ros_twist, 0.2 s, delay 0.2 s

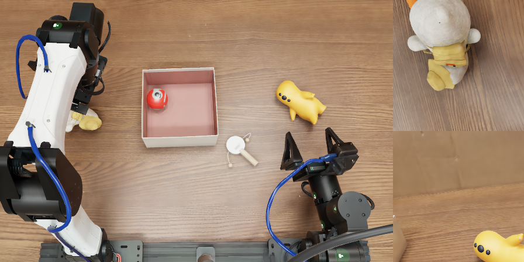R 245 -222 193, 98 16 -6, 15 -97 -18, 93. L 365 288 169, 6 32 -95, 97 -25 -3, 92. Camera 29 33 895, 31 -1 -95, -1 -100 1

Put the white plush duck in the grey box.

right_twist: {linear: {x: 0.000, y: 0.000, z: 0.000}, angular: {x: 0.00, y: 0.00, z: 0.00}}
right_gripper: {position: 0.093}
left_twist: {linear: {x: -0.013, y: 0.089, z: -0.030}, angular: {x: -0.15, y: 0.04, z: 0.15}}
left_gripper: {position: 0.093}
